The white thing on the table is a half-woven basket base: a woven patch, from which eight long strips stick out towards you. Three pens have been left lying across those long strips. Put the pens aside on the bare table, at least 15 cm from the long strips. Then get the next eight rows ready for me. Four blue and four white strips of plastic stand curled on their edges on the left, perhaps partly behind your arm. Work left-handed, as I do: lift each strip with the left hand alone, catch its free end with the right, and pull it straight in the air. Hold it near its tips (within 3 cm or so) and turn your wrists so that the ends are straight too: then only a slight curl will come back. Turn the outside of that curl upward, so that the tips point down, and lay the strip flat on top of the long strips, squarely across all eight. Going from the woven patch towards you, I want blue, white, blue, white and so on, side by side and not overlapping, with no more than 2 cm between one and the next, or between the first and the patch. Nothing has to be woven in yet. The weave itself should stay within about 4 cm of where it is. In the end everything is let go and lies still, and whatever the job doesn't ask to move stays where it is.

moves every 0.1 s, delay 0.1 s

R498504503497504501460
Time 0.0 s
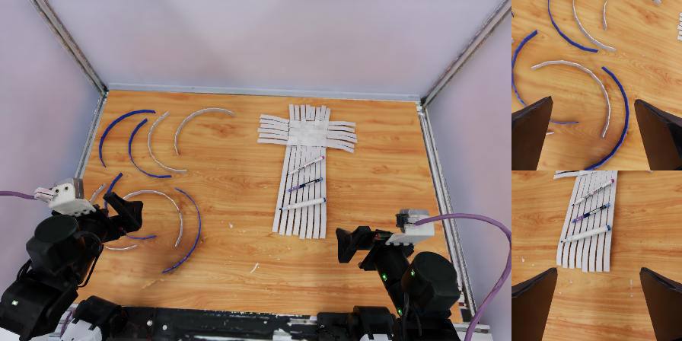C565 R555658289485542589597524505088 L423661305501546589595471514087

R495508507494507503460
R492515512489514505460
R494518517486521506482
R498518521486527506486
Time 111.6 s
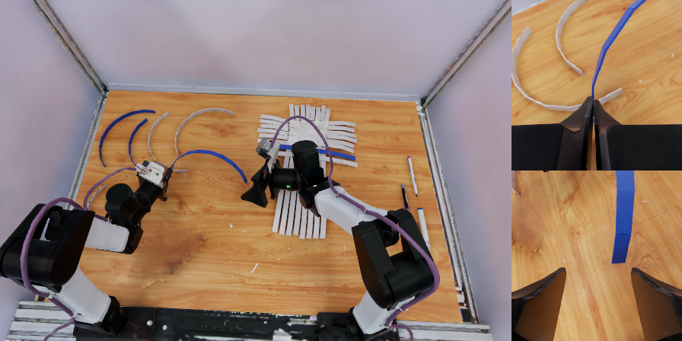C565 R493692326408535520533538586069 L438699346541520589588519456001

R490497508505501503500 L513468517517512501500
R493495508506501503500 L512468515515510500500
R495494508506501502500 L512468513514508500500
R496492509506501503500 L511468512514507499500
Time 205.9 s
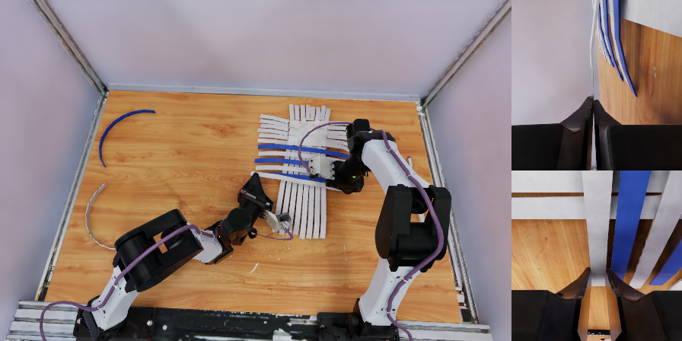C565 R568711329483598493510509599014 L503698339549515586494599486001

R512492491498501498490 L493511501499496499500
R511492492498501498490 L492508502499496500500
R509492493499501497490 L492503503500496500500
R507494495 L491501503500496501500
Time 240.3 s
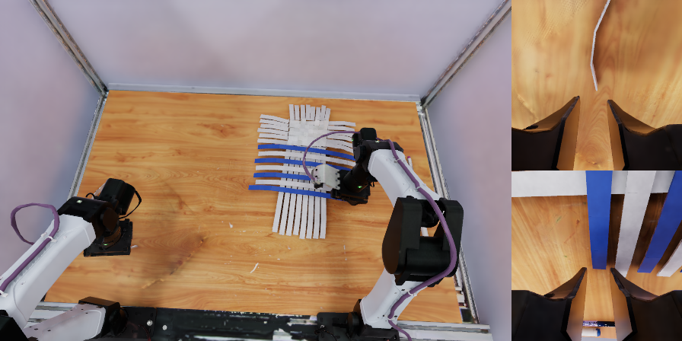C565 R571709321485599492512510599022 L412700288466594496489501599029

R500491500 L495520498500498500500
R500490501 L495519498
R500490501 L496516500
R500490501 L497514501501498500500
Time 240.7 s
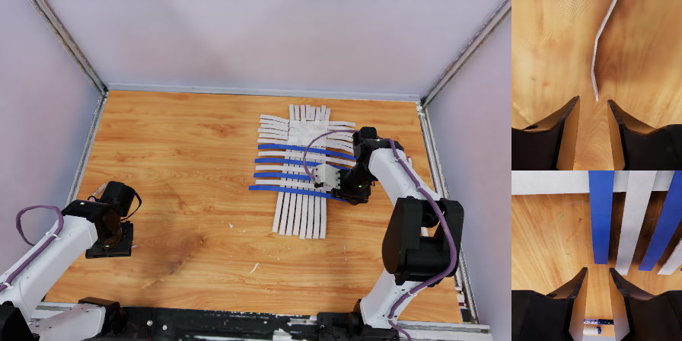C565 R571708320485598491512511599021 L411705288466594495488501599029

R500490501 L497513500
R500489502 L497513499
R500489502 L497513498
R500489502 L497511498
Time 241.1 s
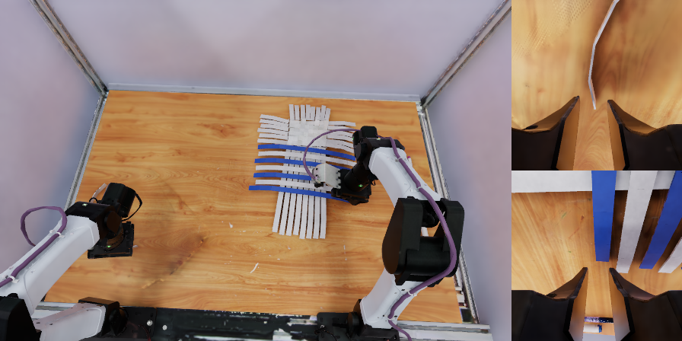C565 R571707320485598490512512599021 L410708288466594495487501599029

R500491502 L498508498
R500492502 L498505499
R500492502 L499504498
R500492503503500500500 L499504497
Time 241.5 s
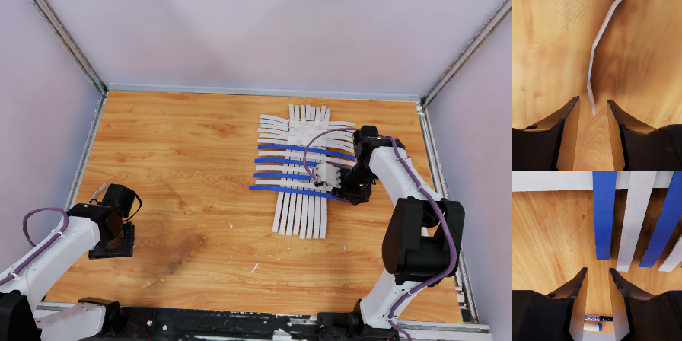C565 R571707320485598489512512598021 L410709289466594495487500599029

R500492503503500500500 L499504497
R500492503 L499503497
R500493502 L499502498
R500494502
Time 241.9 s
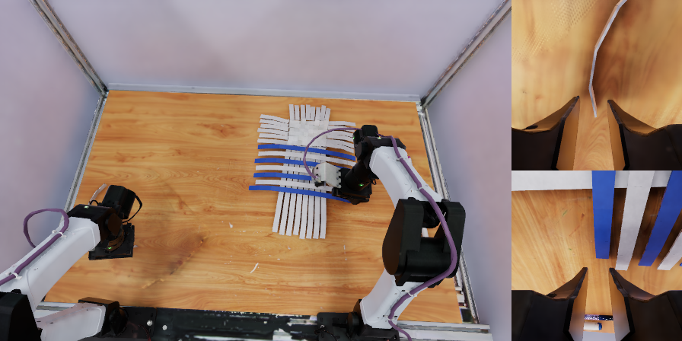C565 R571706320485598490512511599021 L410710288466594495487501599029

R500497501
hold
hold
hold
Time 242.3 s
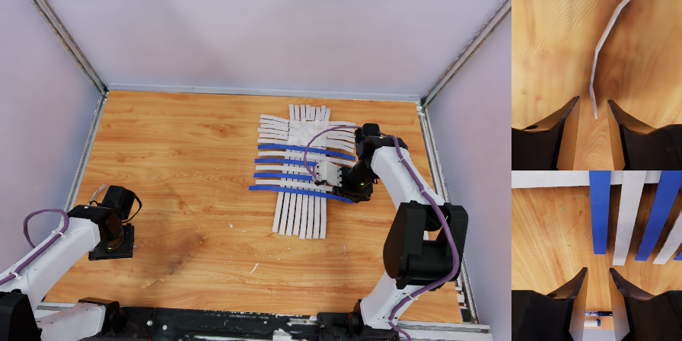C565 R571704321485599492512509599021 L410710288466594495486501599029

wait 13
R500495499500500501540 L500499500500499500470
R499489499500500501540 L500499500500499500470
R496482500500501502539 L500499500501499500481
R491477500500501504511
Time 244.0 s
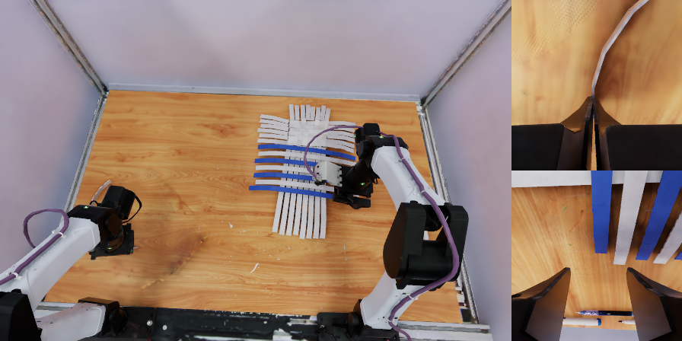C565 R571703321485599492512510599062 L409710288466594495486501599001

R485479500500503507507
R479483497500504510500
R474488496500505513500 L502486503
R470489497501505514500 L503472505
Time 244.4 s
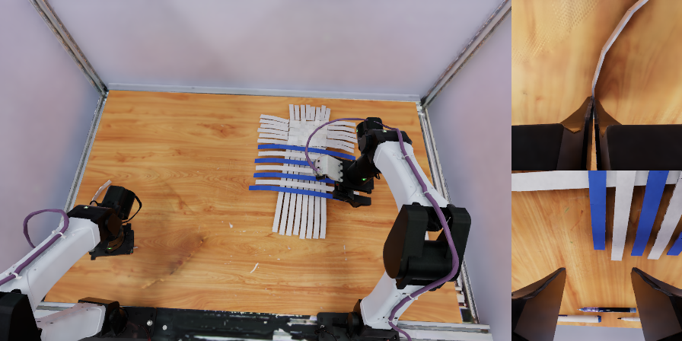C565 R569699322480598492514511598069 L409710288466594495486501599001

R468489499502506515500 L505459511501502501500
R467489500502506515500 L507450518503504502500
R473490500502505512500 L506460513503504502500
R472491500502505512500 L507473511504509505500
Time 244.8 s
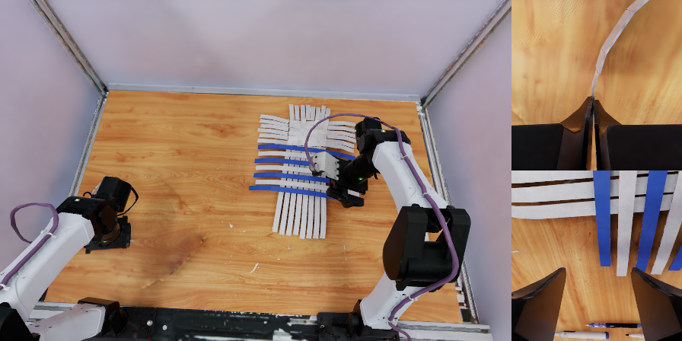C565 R562698321469595493517513598069 L410700292466594498488498599001

R471492500503505513500 L507482512505513508500
R467492501503505515500 L509486520508519511500
R466492500503505516500 L509488528512522512500
R465494499502506516500 L509489533515524512500
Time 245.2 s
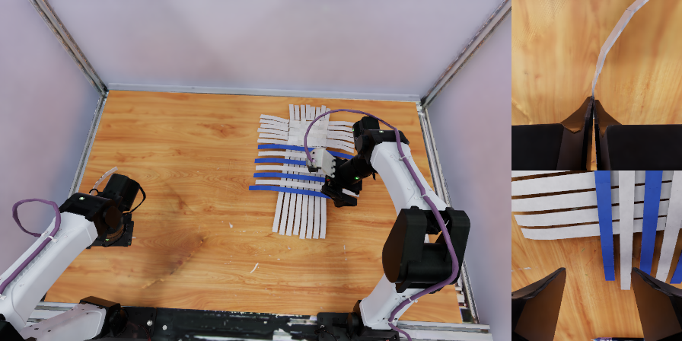C565 R556697322460591495520514597069 L413696293460592504500495600001

R464495498502506516500 L509490536517524512500
R464495498502506517500 L509492535516525513500
R464493499502506517500 L509495533515525513500
R465493500502506517500 L510495534515525513500
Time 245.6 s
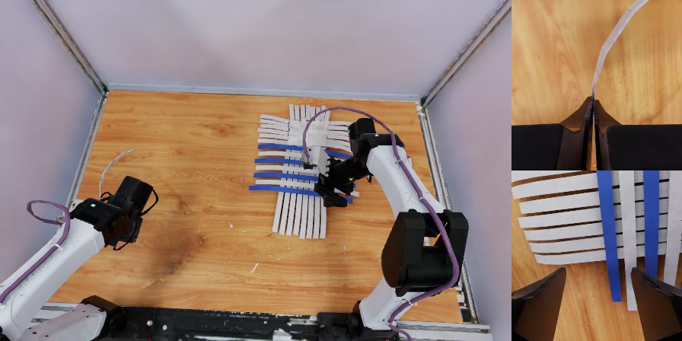C565 R548696322449586498524517596069 L416695300454585525523484596001

R465493501502506517500 L510493535516525513500
R464493500503506518500 L512491537517526513500
R464492500503506518500 L513490538518526513500
R464491501503506518500 L514489539518526513500
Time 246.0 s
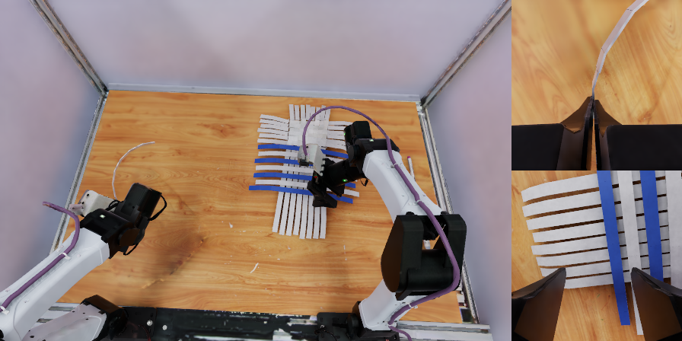C565 R541696322439579502527519594069 L418696306454577544547479586001

R464490503503506518500 L515488539519526513500
R464490503503506518500 L516486540519526512500
R464490502503505518500 L518484541520527512500
R464489502504505518500 L519482542520527512500
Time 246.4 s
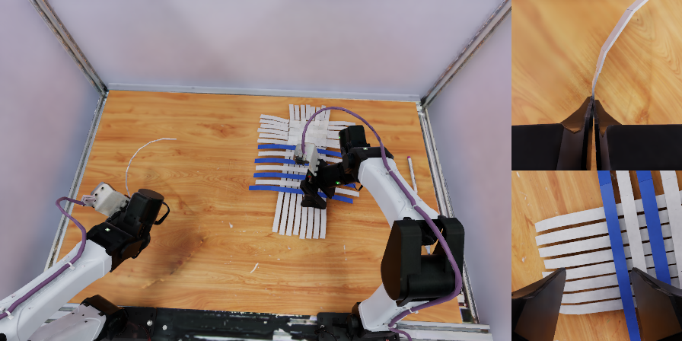C565 R533695322430571506531523592069 L420697312458567562568478570001

R464488503504505518500 L521480543521527511500
R465488504504505519500 L522478542521527511500
R465487504504505519500 L523478542521528510500
R465487505505505519500 L525480542521529509500
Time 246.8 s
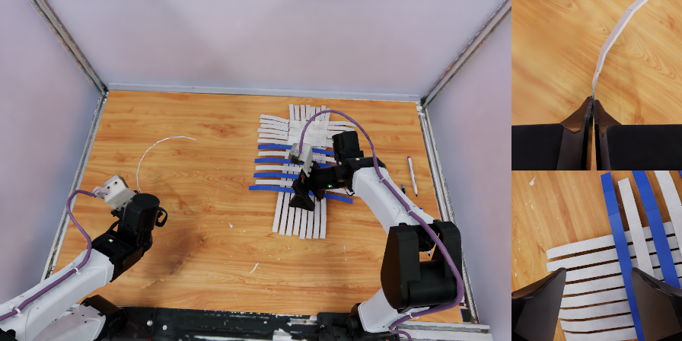C565 R525695322422561511533526591069 L423696319467554578585480549001

R465486504505505519500 L525480541520529509500
R465484505506505519500 L526478541521530509500
R466483506506505519500 L527474541522530509500
R466482506506505519500 L528472540523531508500
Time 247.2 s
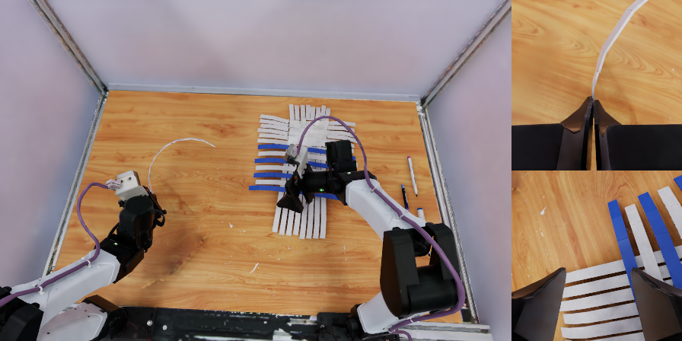C565 R517695322416551516536531588069 L426698327482544588595486527001

R467481506506504518500 L528471539524531508500
R467480506507504518500 L528469538524532508500
R467480506507504518500 L529468536525532509500
R466483506507503516500 L530467534525533509500
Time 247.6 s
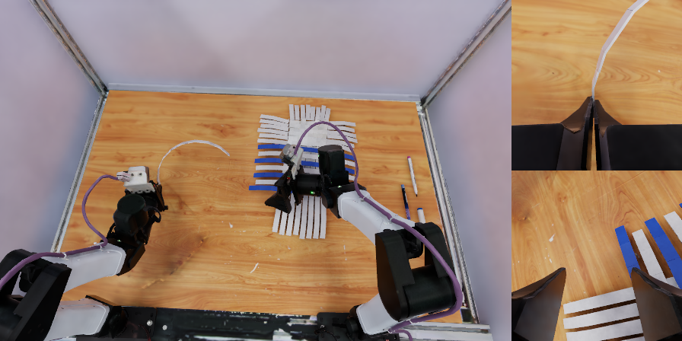C565 R509694323411540522537534586069 L429699334500535594600493502001

R465487506506503515500 L530466534526533509500
R466493508505502512500 L530464533526532509500
R470500508503503509500 L529461534526530508500
R476503508503503506500 L528458531526527506500
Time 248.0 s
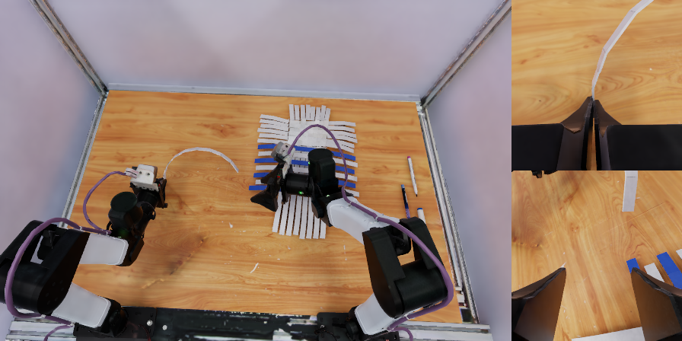C565 R498691325407527525534536587069 L433701341522527594597503476001

R481501508504503504500 L526459527524524505500
R484500509504503503500 L523464522521520504500
R486499509504503503500 L520467519519517503500
R486498510505502502500 L518469517517515503500
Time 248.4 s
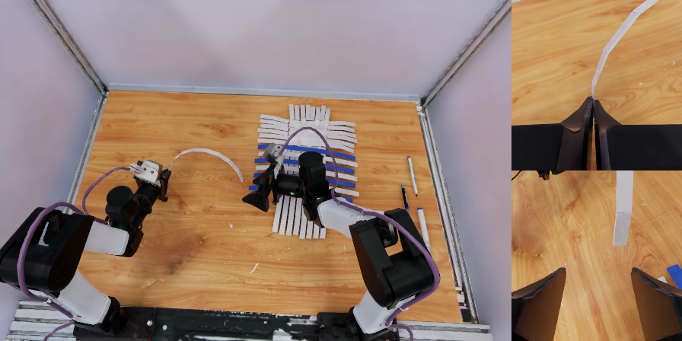C565 R494693325407526525534538586069 L437698345535520592592509463001

R486497510505502502500 L516471516516514503500
R486495511506502502500 L515472516516513503500
R486495511506502503500 L514474516515513502500
R489496510505501502500 L513476514514511501500
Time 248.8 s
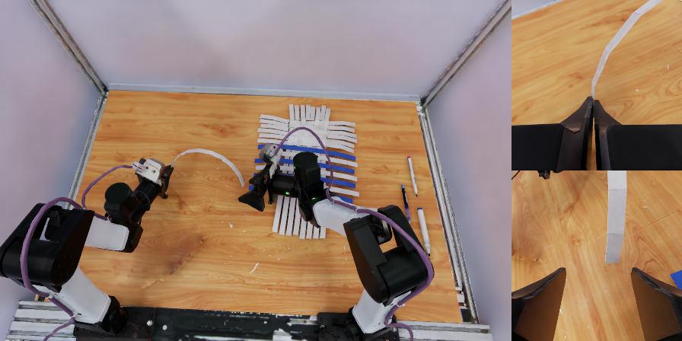C565 R491694326407526526535538586069 L439696347542516589588514455001

R492496509505501502500 L511475512513509501500
R494494508505501502500 L511475510513507500500
R495495507505501502500 L510475510513506500500
R495496506505501502500 L510475510512506500500
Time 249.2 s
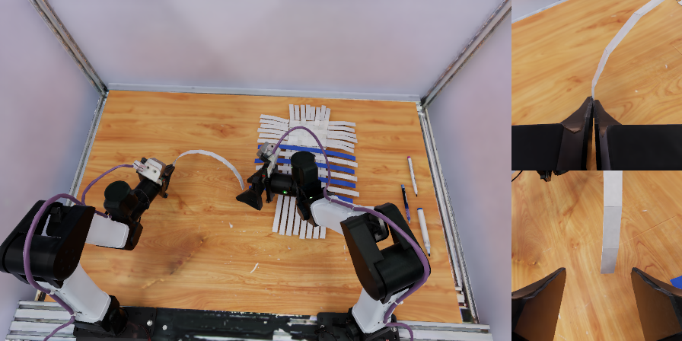C565 R490694326407526526535538586069 L439696347545516588587515453001

R495496506505501502500 L510476510512505500500
R495496506505501502500 L508478509511505500500
R496496504504501502500 L506482506508503499500
R498496503503501501500 L504489502505502499500
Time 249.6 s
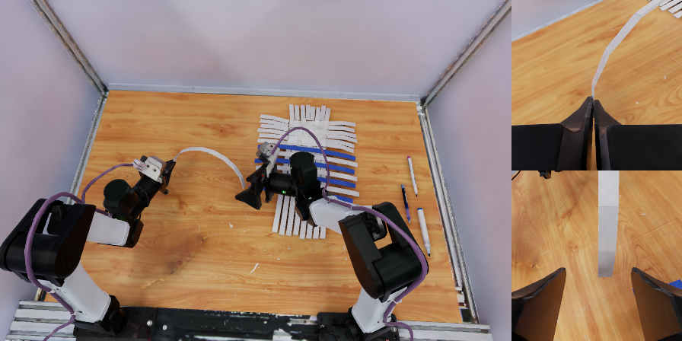C565 R489694327407524527535536587069 L441693349548510587585518451001

R499497502 L502493501503501500500
L501496500
L500499500
hold
